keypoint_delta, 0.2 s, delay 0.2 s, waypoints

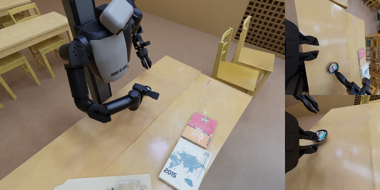R 6 988 942, 10 80 59, -36 59 -73, 13. L 51 925 1190, 41 79 -46, -75 0 -66, 20. Camera 1017, 0 73 69, 100 0 0

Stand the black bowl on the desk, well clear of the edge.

R498475486504495508500502500 L500500500503501502496501496
